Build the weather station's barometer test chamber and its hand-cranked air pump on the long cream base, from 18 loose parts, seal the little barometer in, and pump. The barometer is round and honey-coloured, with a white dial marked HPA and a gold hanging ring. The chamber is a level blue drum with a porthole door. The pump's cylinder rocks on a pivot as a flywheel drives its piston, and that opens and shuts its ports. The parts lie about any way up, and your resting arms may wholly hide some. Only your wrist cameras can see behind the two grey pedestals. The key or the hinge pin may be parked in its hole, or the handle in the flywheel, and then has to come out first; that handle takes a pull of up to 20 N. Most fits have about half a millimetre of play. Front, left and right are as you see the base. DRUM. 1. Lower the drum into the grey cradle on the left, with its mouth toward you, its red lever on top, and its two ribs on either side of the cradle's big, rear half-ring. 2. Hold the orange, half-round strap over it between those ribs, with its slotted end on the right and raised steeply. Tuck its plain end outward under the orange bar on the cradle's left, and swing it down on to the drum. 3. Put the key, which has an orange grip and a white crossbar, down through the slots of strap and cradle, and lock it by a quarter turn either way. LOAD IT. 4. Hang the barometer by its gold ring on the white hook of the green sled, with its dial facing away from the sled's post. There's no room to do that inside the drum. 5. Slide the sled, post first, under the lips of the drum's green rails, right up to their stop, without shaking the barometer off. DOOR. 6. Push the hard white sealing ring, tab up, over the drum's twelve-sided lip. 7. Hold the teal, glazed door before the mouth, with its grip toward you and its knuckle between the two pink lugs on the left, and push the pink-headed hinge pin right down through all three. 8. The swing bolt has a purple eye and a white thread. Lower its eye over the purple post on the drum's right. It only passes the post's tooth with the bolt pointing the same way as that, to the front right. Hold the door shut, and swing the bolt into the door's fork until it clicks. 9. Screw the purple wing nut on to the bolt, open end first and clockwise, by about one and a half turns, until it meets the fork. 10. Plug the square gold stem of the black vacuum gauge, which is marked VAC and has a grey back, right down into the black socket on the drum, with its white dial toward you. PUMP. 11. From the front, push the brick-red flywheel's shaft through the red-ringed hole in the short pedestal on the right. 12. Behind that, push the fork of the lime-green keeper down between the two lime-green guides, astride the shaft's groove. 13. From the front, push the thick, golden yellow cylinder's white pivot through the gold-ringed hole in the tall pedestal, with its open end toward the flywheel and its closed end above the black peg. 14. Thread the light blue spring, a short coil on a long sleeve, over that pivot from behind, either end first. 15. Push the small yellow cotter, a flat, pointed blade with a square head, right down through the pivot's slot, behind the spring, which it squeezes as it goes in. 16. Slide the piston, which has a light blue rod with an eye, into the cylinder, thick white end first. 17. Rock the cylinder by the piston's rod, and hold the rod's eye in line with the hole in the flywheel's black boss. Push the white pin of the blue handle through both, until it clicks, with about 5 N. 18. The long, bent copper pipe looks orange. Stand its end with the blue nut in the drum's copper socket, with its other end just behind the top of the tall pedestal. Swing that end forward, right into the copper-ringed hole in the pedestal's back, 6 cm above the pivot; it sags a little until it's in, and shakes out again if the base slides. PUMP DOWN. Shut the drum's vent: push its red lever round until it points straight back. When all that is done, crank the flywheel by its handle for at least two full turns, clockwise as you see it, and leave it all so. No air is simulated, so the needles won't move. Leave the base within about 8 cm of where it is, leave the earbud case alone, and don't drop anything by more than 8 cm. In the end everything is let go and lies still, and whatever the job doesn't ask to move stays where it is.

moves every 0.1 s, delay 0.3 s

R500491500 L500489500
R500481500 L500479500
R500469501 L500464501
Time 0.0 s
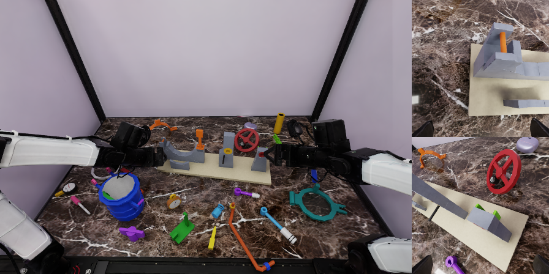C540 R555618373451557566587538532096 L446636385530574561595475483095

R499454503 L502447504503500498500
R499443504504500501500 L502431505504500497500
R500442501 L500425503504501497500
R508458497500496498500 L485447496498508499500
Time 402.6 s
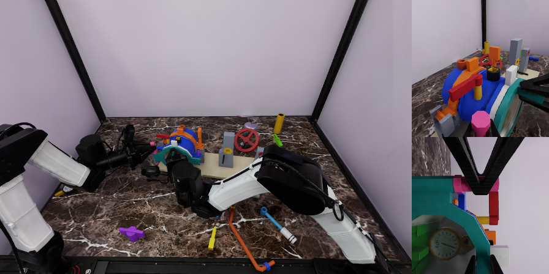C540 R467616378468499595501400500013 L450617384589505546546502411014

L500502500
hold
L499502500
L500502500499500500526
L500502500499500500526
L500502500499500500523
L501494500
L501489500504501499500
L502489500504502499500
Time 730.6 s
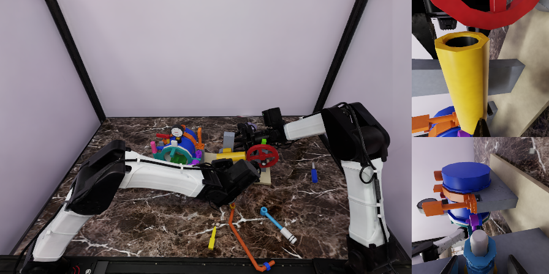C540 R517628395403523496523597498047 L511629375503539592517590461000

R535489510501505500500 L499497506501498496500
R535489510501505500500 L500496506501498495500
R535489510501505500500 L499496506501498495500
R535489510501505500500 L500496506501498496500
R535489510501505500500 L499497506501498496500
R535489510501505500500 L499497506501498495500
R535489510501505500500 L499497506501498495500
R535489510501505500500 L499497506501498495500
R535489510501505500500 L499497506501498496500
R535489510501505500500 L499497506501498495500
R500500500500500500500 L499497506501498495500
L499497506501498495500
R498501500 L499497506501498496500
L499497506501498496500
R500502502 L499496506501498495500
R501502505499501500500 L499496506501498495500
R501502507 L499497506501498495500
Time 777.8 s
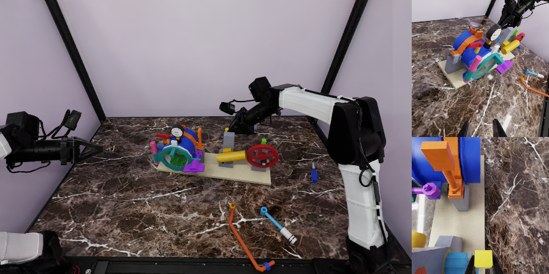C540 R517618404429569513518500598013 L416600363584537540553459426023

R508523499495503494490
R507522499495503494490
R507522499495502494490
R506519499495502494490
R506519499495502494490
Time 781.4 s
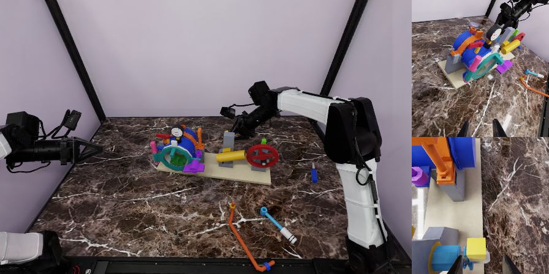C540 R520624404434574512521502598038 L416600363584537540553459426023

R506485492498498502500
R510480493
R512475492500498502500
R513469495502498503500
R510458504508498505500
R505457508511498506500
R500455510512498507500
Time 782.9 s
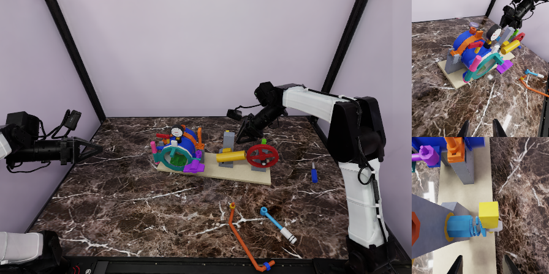C540 R526621401436577507520508598038 L416600363584537540553459426023

R499508502
R500511500
R500512500
R500512500
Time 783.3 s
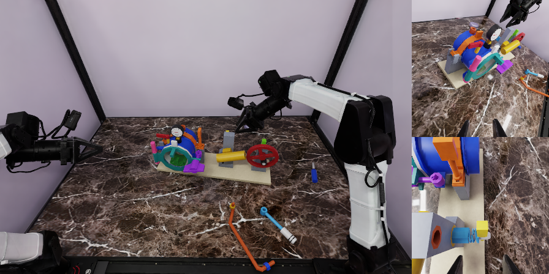C540 R525613402432572512519501598038 L416600363584537540553459426023

R500512500497500499500
R500511499
R500508499
R500503499
hold
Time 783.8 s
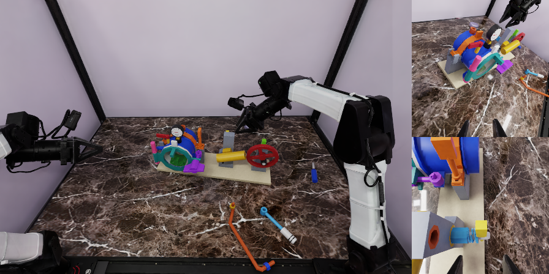C540 R525615403432572511519502598038 L416600363584537540553459426023

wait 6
R513495495498503501500 L508498498494501500500
R526488492497507503500 L516497495489502500500
R536483490496509504500 L521496494486502500500
R541468488499511506500 L523492494484502501500
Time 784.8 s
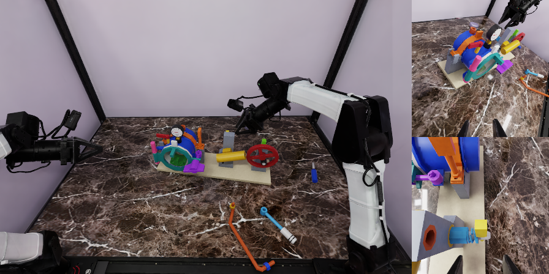C540 R525615402432572511519503598038 L416600363584537540553459426023

R539457487501511508500 L522489496483500502500
R536459482500510509500 L521489496483499502500
R534464479499511509500 L522490497482498503500
R534471476497511509500 L521492499481498503500
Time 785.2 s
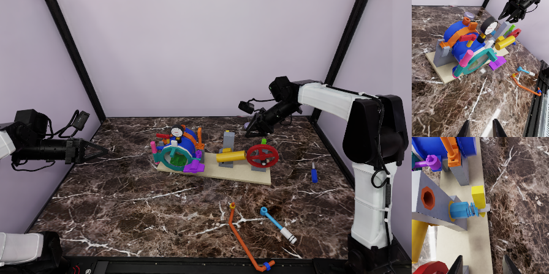C540 R538615399432572513529510595038 L422600361585542531551448431023

R533474475496511508500 L521492501481497503500
R532474473497511509500 L522493504480496504500
R532475471497512509500 L523494505480495505500
R531479467496512510500 L523493507481495505500
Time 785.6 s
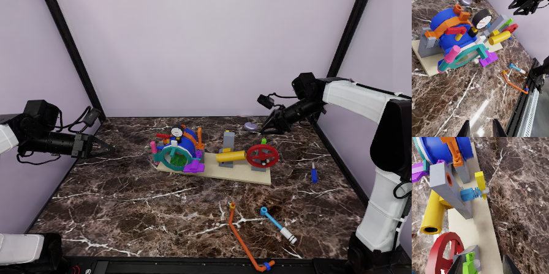C540 R551607393428567520540515591038 L430597359584550522552438442023

R529479466497512510500 L525492509482494505500
R527482464497513511500 L526493510482493506500
R525485463497512511500 L528494509482493506500
R523488461497513511500 L532493510482492507495
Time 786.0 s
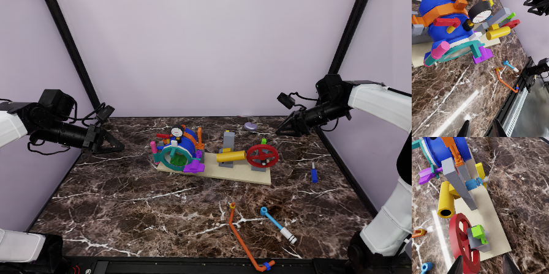C540 R560603385426562527549521585038 L437596359582556515556431453023

R521489461498513512500 L535494510482491508495
R518493462497513511500 L535494510484491508500
R514495466498512511500 L538496509485489508500
R510497469498511511500 L540497508485488508500
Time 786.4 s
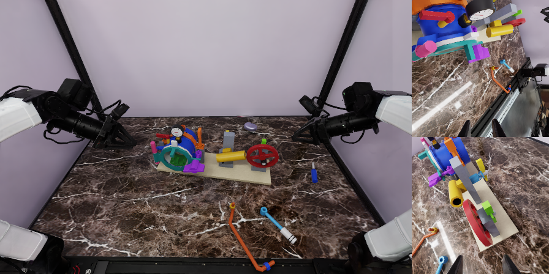C540 R569601373425556536558529576038 L447594361578563507561428468019

R508501470498510511500 L542497508486488508500
R504499480498507508500 L545497507487488508500
R501496490500503505500 L545499505489487508500
R498496497499501504500 L545500503489487507500
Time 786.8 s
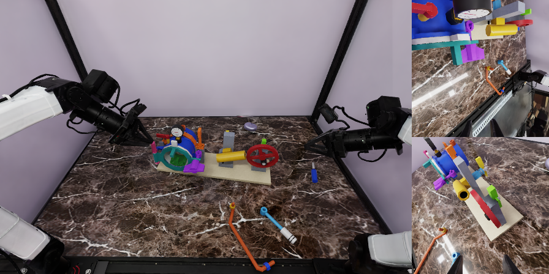C540 R574601362426550545565536568038 L459594361572569501568429482019

R498498498499500503500 L546501500491486507500
R498499499 L546502500492486506500
R498500499 L546504499493486506500
L546505498494486505500
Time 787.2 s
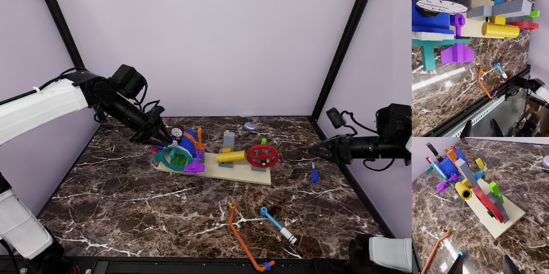C540 R574600360426548547565537566038 L473594360567574499574433497019

L546506497495486504500
L546506496495487503500
L548507495497487502500
L549507496498488501500
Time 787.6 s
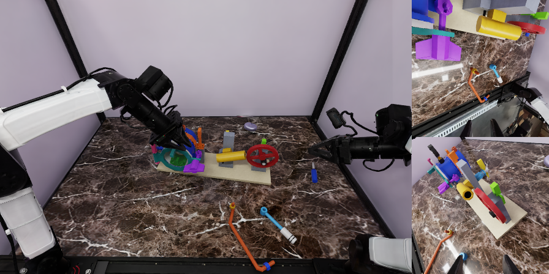C540 R574601360425547547565539565038 L486597357562579498578439510019

L549509495499488501500
L549510494500488499500
L549511494500488498500
L548512493501489498500
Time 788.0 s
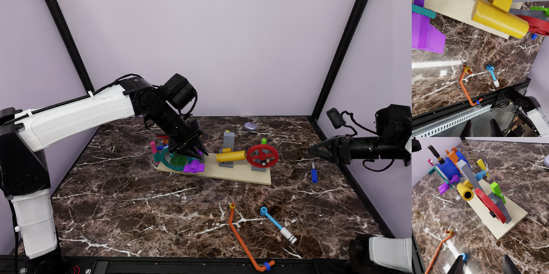C540 R574601360425547547565539565038 L498602352557582497581444521019

L549513494501489497500
L549514494502490496500
L548516492502490496500
L547517492502490496500
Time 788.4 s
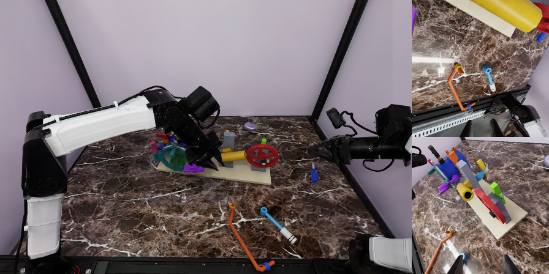C540 R574600360425547547565539565038 L510609347555584498580448529019

L547518491502491495500
L546519491502491495500
L544520490502491495500
L544521489503492494500
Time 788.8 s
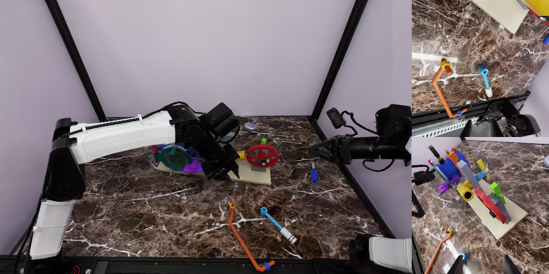C540 R574600360425547547565539565038 L520618342554584499579450536019

L543521488503492494500
L542522487503492494500
L540522486502492494500
L538520487503493493500
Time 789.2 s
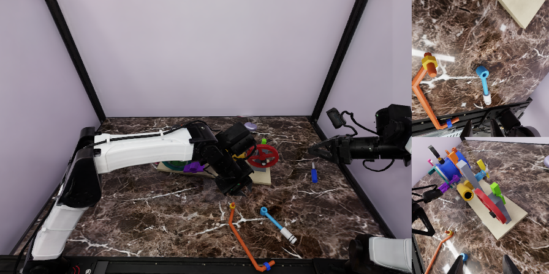C540 R574600360425547547565539565038 L529628337553585501577452541019

L533512491503494493500
L530507493504494493500
L526504495504495493500
L524503495504495494500
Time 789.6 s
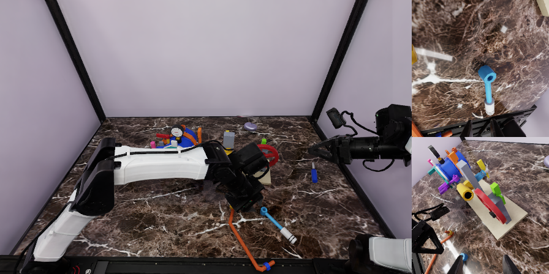C540 R574600360425547547565539565038 L537638331553585502575453546019

L523503495503496494500
L521503495503497495500
L520502496503497495500
L519500496504497495500
